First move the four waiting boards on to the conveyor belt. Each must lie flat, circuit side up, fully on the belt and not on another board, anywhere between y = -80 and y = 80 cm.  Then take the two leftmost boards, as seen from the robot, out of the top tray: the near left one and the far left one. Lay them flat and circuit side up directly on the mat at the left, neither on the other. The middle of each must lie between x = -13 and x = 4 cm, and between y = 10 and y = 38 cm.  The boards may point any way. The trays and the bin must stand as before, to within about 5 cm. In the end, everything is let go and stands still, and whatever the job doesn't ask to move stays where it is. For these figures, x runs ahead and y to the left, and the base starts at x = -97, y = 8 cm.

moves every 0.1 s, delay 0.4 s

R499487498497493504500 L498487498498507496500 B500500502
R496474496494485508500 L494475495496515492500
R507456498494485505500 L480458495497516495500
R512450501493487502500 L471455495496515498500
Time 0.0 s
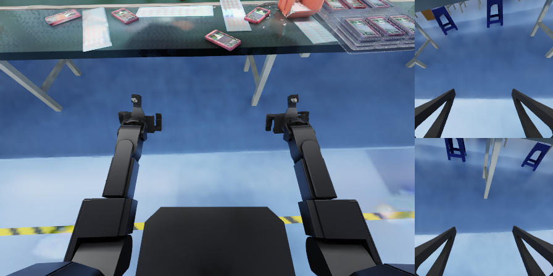C560 R573628350508553584599487499099e581606232 L435628351488552584599515505099e431606233

R502447504493488501500 L481454497495514499500
R500450502492490498500 L484452500495511501500
R499452499492492497500 L484452499497508502500
R499453498493493496500 L482454498498506504500
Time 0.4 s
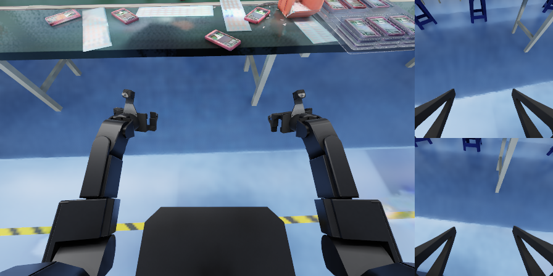C560 R572622346487565575598498518099e589603234 L436622347512560579599502483099e422603233

R496453496493493496500 L482456496497506504500
R494456494493493495500 L482455495497506504500
R492457492493492495500e543462527 L480455495498505505500
R491458489492492495500e572433527 L480457493498506505500
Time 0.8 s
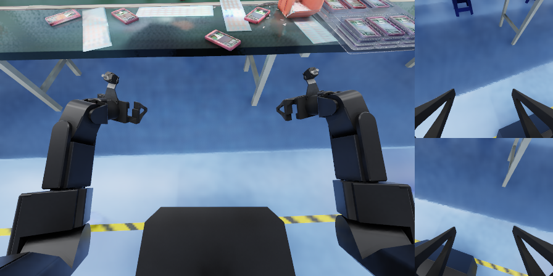C560 R573607345479577561595502531099e597597243 L432607345525568569595497469099e411596237

R500462483491491488500 L479460491497506505494e458462504
R496463481492491490500 L475461491497505506494e453454502
R487468478491490492494e540418527 L473465487496507509494
R486471475490489491494e529418526 L478467487496507506500
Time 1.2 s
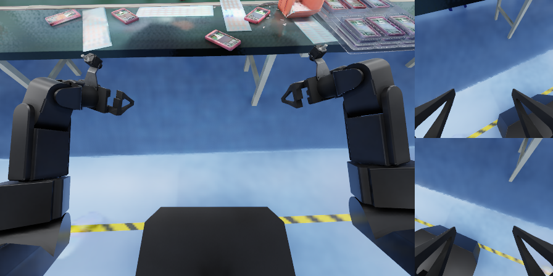C560 R569592341475585547592506538099e606587253 L427594341529574561592496460099e401589240

R491472474492491490496 L478471486495507505500e465454495
R489475473492492491500 L472470486496506506500e461444491
R484481468490490492500e503434519 L464475483494505510500
R486480468491491491500e499434518 L469478483494505507500
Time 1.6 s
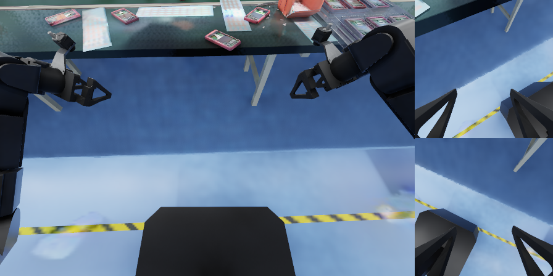C560 R568580334479592533589504546097e628559262 L420582337530579554589498454093e388577241

R489483468491492490500 L469484483494505505495e477450485
R486488465491491491500 L466485483495504505495e476443482
R483491464491491491495 L455486479493503510500
R480491463491490491495e480455520 L462491479493504506500
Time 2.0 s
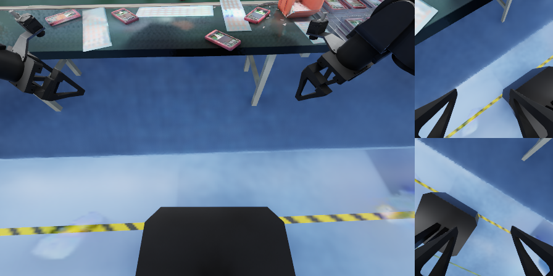C560 R563570323487598516583502555093e633529270 L411571329530585544583500444092e375557237

R478493463491489491500 L465497480493504505500e489452483
R481495464492490491500 L463499478493503505500e490446482
R481499462492491492500 L455499474492502508500
R482498463493490491500 L460501477493502506500
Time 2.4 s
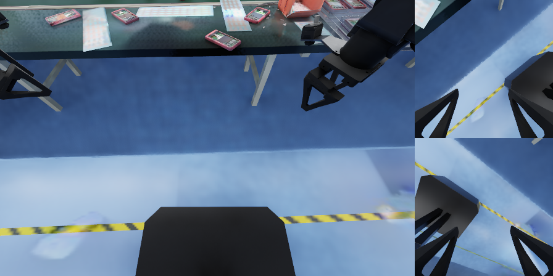C560 R560566312496600503581501559091e631512274 L401564323528588537578501438087e368542232

R482499462492490492500e466475525 L463504477493503505500
R483499463493491492500 L462500478495503505500e501455491
R484499464496493493500 L458496478495501506500e502451492
R483500462497494496500 L456499474493501508500
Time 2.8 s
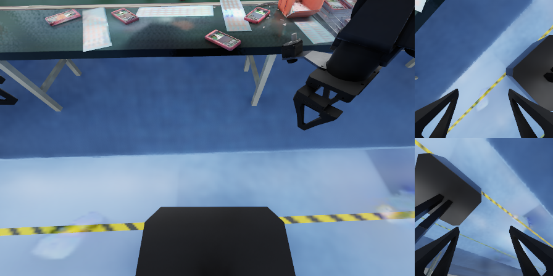C560 R552564297507599490574501567088e621500284 L388563314525593528572501430087e365523226

R482499461499494499500e462489522 L473496487498500504500
R482499461499494500500e459492523 L484499494498498503500
R486498466501493498500 L493501496
R486498471501495500500 L495501498
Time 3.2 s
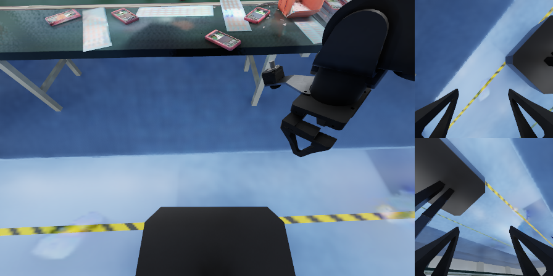C560 R546563284517597483571500571088e609494293 L377564306522595520566500425087e365511223

R489501474499495500500 L496501498
R494502483499495500500 L496501498e501494501
R494516492500497499500 L497517498e500496503
R498514494 L497517496
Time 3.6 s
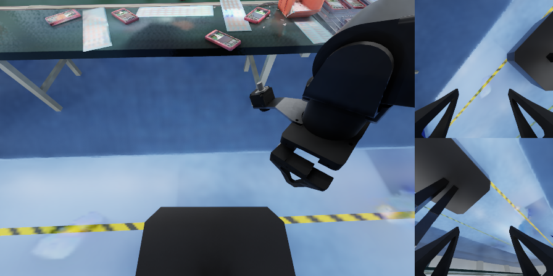C560 R539563272518597483570499571088e595492301 L373563304520596519567501425087e366507223

R500509490496497498500 L498509496
R501501497
R501500498
R501500498
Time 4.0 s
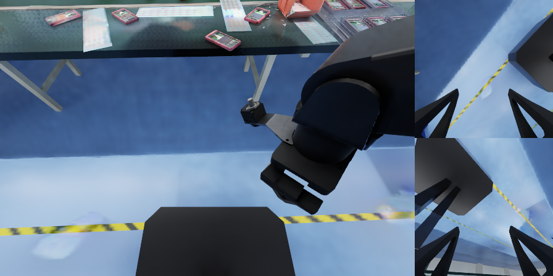C560 R536566267518597483569500572088e587494305 L372567304520596520567502425087e366507223

R501500498
hold
hold
hold
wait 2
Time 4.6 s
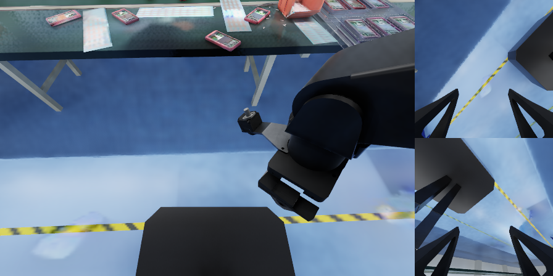C560 R536568266518597482568501573088e585497307 L371568304519596518567501426087e366507223

hold
B505501500
B510502500
B514502500
B518503500
B520504500
B521504500
B521504500
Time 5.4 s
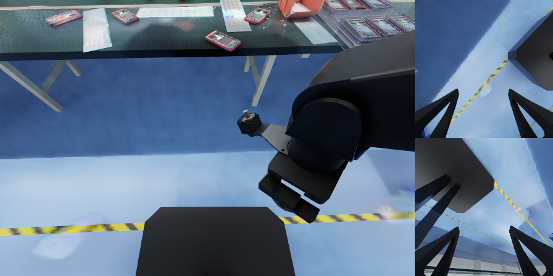C560 R536568265519597482567500574088e584497307 L371568304519596518567501426087e366507223

B521504500
B521504500
B521504500
B521504500
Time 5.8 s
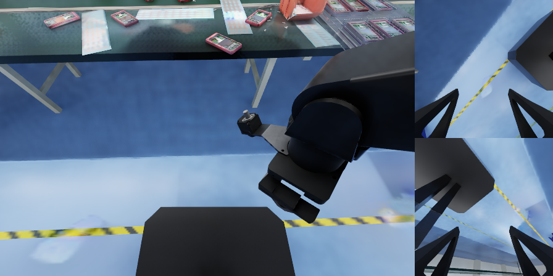C560 R534571263519597482568501574088e582500305 L369571302519596518567501425087e363510222

B521504500
B521504500
B520505500
B520505500
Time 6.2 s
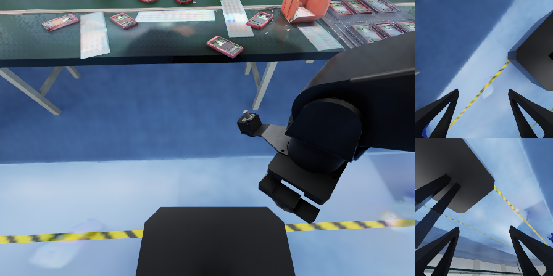C560 R538568269519597482568501574088e586497310 L373568307519596518567501426087e368507227

B520505500
B521504500
B521504500
B521504500
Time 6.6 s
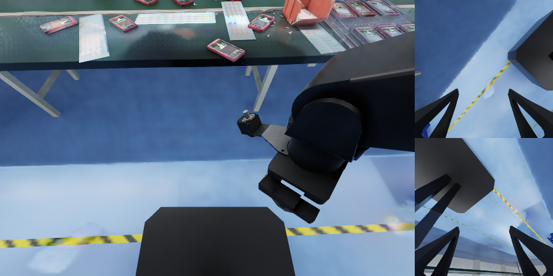C561 R536568264519597482568501574088e584498305 L371568302519596518567501426087e365507222

B521504500
B521504500
B521504500
B521504500
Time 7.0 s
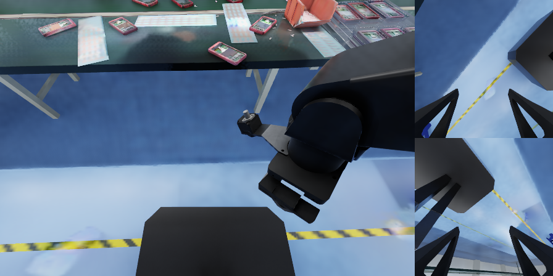C560 R538568267519597482567501574088e585497309 L372568304519596518567501426087e367507223

B521504500
B520504500
B520504500
B520504500
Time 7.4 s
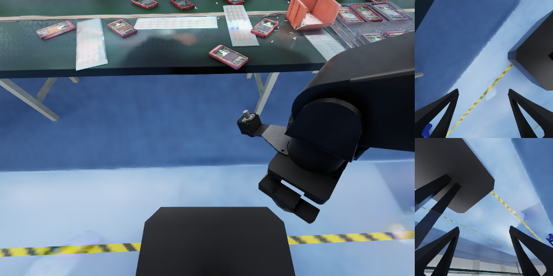C560 R536569265519597482567501574088e585498307 L371569304519596518567501426087e366508223

B521504500
B521504500
B521504500
B521505500
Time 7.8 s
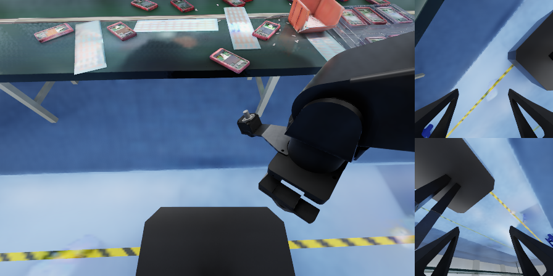C560 R536569267519597482567501574088e584498309 L371568305519596518567501426087e366507224

B521505500
B521505500
B521504500
B520504500
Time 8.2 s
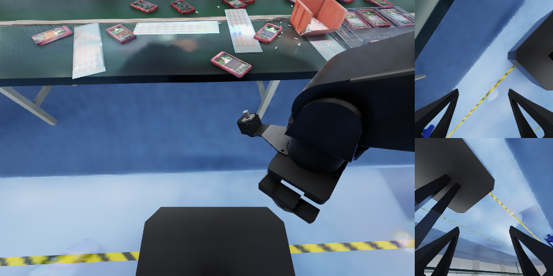C560 R539567267519597482568501574088e587496309 L374567306519596518567501425087e368506226

B520504500
B520504500
B521504500
B521504500
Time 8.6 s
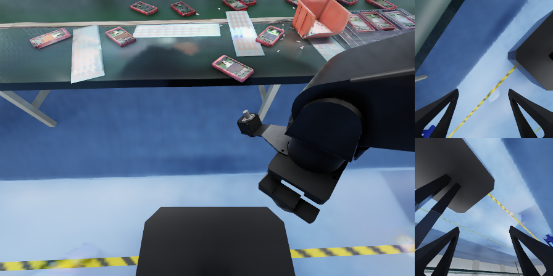C560 R538570268519597482567501574088e586500309 L373570306519596518567501426087e367509226

B521504500
B521504500
B521504500
B521504500
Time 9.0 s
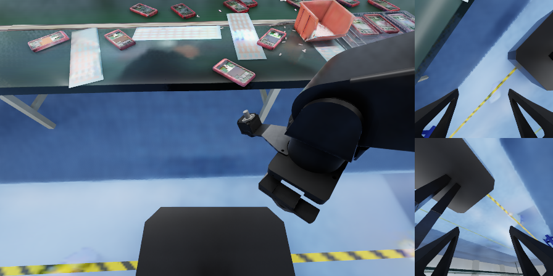C560 R539570270519597482567501574088e587500312 L374570308519596518567501426087e368509228

B521504500
B520504500
B520504500
B520505500
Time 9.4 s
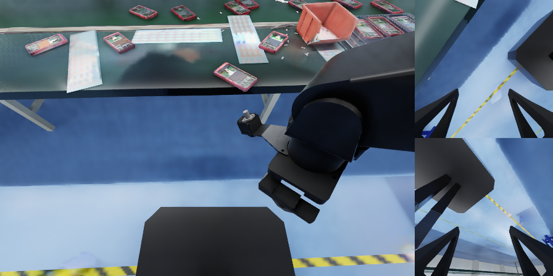C560 R539570266519597482568501574088e587499307 L374570305519596518567501425087e368509225

B520505500
B521505500
B521504500
B521504500
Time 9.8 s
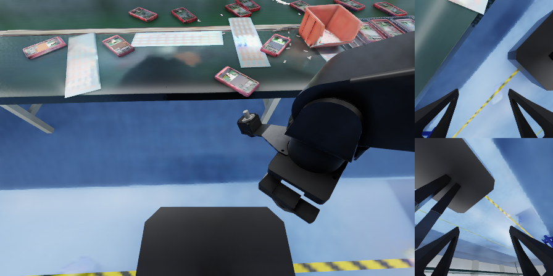C561 R537567265519597482567501574088e585497307 L372567302519596518567501426087e367506222

B521504500
B521504500
B521504500
B521504500
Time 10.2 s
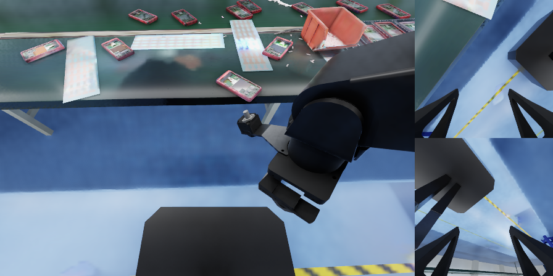C560 R535570266519597482567501574088e583500308 L370570305519596518567501426087e364509224

B521504500
B521504500
B520504500
B520504500
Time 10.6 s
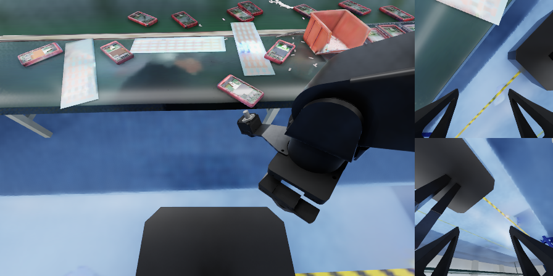C560 R541566269519597482566501575088e588495311 L375566304519596519568501427087e371505223

B520504500
B520504500
B521504500
B521505500
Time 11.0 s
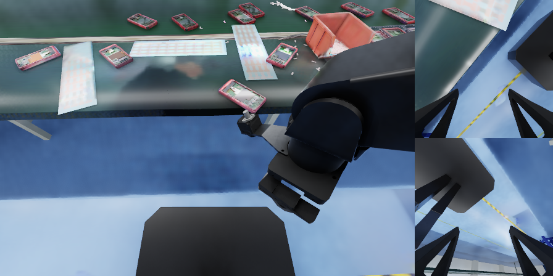C560 R535569268519597482567501574088e584498310 L370568306519596518567501426087e365507226

B521505500
B521505500
B521504500
B521504500
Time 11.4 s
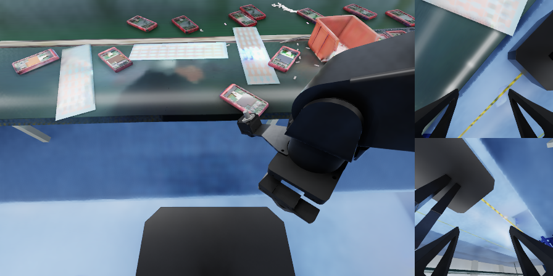C560 R536568266519597482567501574088e584497308 L371568304519596518567501426087e365507224

B521504500
B521504500
B521504500
B520504500
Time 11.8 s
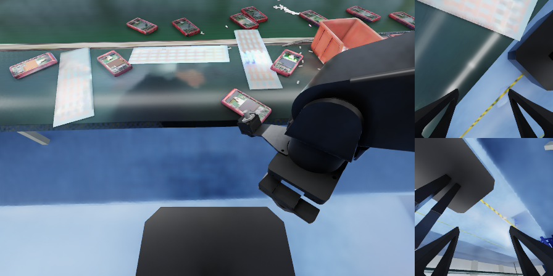C560 R540569269519597482567501574088e588498311 L375569307519596518567501426087e370508226

B520504500
B520504500
B520504500
B521504500
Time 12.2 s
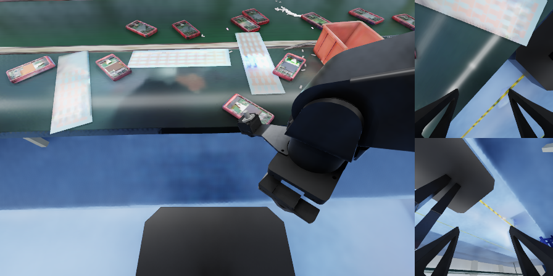C560 R536569266519597482568501573088e585498308 L372569306519596518566501425087e366508225

B521504500
B521504500
B521505500
B521505500
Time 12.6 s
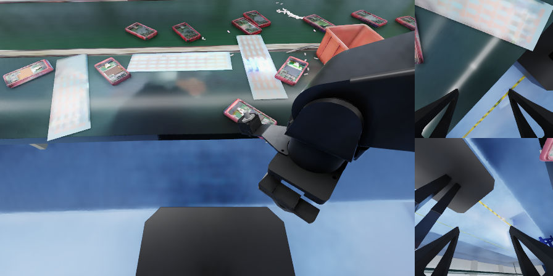C560 R537570263519597482567501574088e585499304 L372569301519596518567501426087e367508221

B521505500
B521504500
B521504500
B520504500
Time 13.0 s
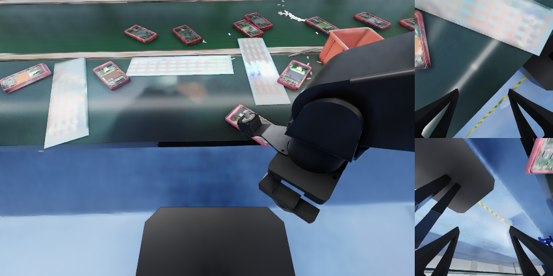C560 R536569267519597482568501574088e584498309 L371569306519596518567501425087e365508226

B520504501
B520504500
B521504500
B521504500
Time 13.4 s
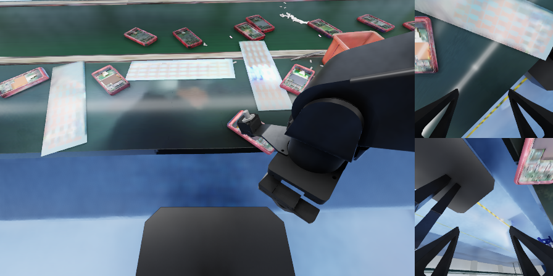C561 R534567261519597482568501573088e583496303 L370567302519596518566501425087e363506221

B521504500
B521504500
B521504500
B521504500
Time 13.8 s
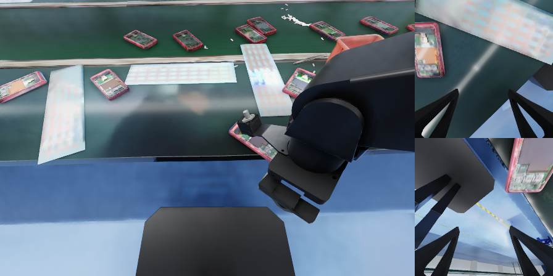C560 R536573269519597482568501574088e584502310 L371573308519596518567501426087e366512227

B521504500
B521504500
B520505500
B520505500
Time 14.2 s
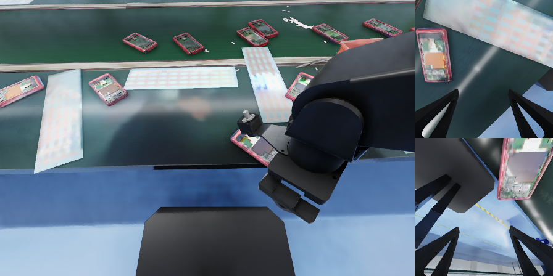C561 R535570266519597482568501573088e584499307 L370569305519596518567501425087e365508225

B520505500
B521504500
B521504500
B521504500
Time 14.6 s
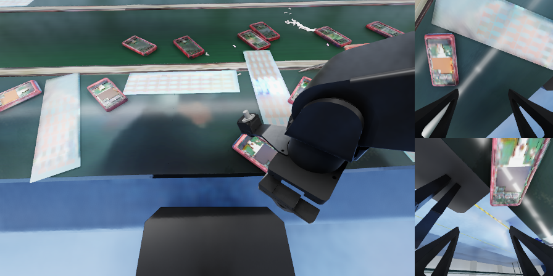C560 R537569266519597482567501574088e584498308 L371569303519596518567501426087e366508223

B521504500
B521504500
B521504500
B521504500
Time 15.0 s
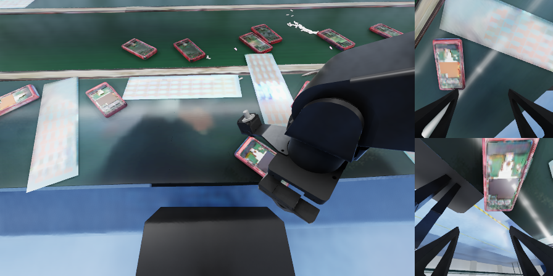C560 R535568264519597482568501573088e583497306 L370568304519596518566501425087e364507223

B520504500
B520504500
B520504500
B520504500
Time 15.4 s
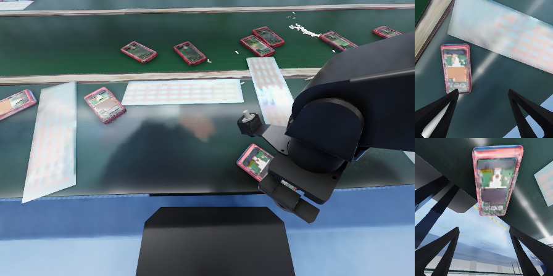C561 R536568265519597482568501574088e584497307 L371568304519596518567501425087e365507224

B521504500
B521504500
B521504500
B521505500
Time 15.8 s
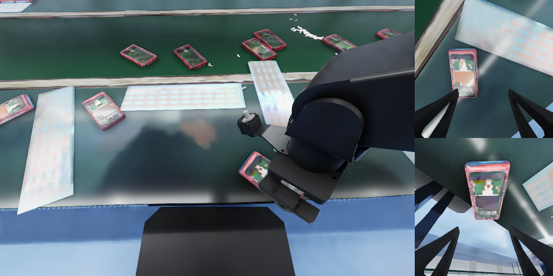C560 R535568266519597482568501573088e583497308 L370567306519596518566501425087e364506226

B521505500
B516504500
B511503500
B506502500
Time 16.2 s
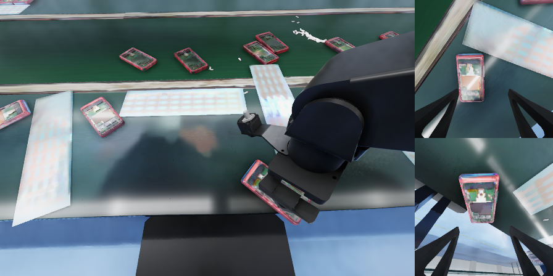C561 R537569264519597482567501574088e585498306 L372569303519596518567501426087e367508222

hold
hold
hold
R497524495500498500500
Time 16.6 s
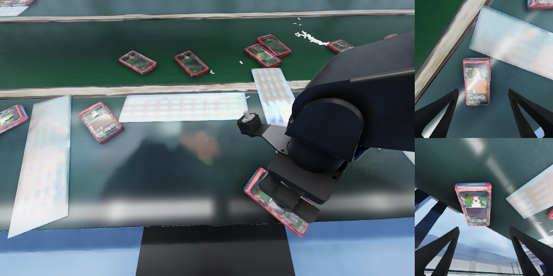C561 R538565264519597482567501574088e586495306 L372565303519596518567501426087e367504222

R497523494
R502510490497498497500
R500494501
R500488501 L499498498
R500485500 L499496498
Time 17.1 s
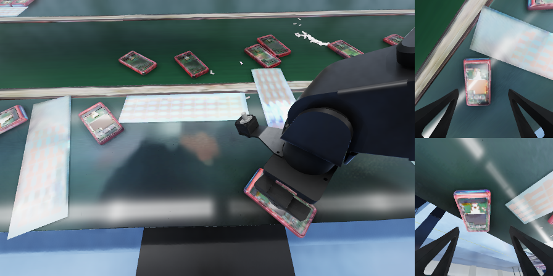C561 R537570264518597483567501574088e584497307 L372565302519596518567501426087e367504222

R499482500 L499495498
R497507494500498500500e485508506 L499496498
R497508494e485509506 L500495497
R500501492498498499500 L501495501
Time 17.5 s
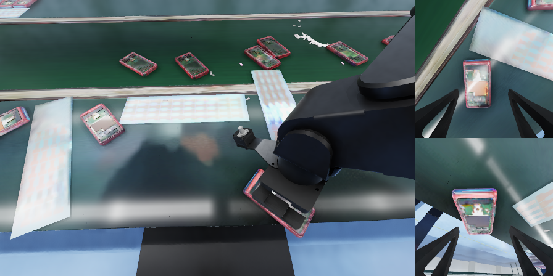C561 R537572263519597482567500575088e581502309 L373567303520596519567501425087e367504222

R500492501 L499497500
R502483500e500483500 L499496499e500489502
R500484500e500484500 L499494498
R499494498e496495501 L500491499e500490500
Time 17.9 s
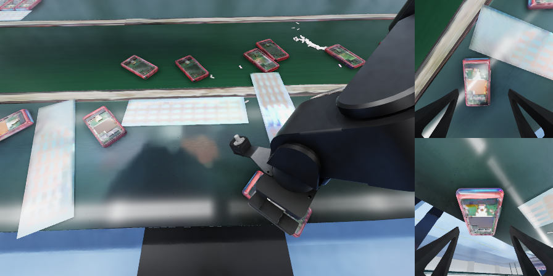C560 R531579262519597482566501575088e573508311 L368572305519596518566501425087e362507225

R498503497500499500500e493505503 L499489500
R497510495 L498491501
R499511496500497500500 L498493501
R499508497 L498494501
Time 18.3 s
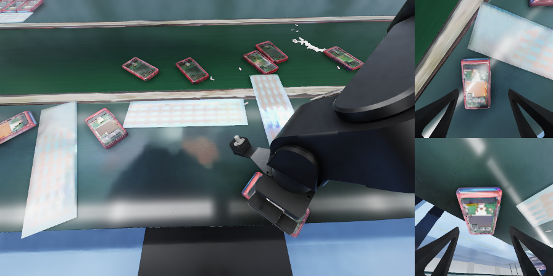C561 R535579262519597483566500575088e576508311 L372575303520597517566500425087e365508224

R499507499 L498495501
R498507499 L498495502
R500508500e500516500 L498495501
R498508501e501518500 L499496501
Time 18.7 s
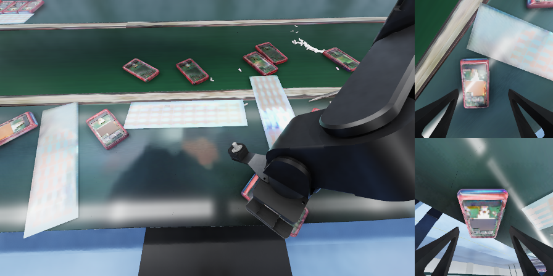C561 R535583261519597484565500576088e574512311 L372575303520596517566499425087e365508225

R503508495 L499498500
R503504499 L499498500
L499497500
L499498500
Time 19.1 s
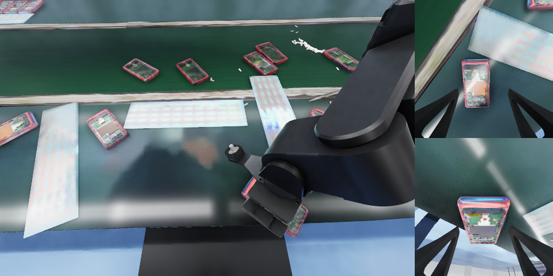C561 R534585261518597485564500577088e573515312 L372574304520596518566500425087e365508224

R502500501 L499498500
R502500501
R502500501
R502500501
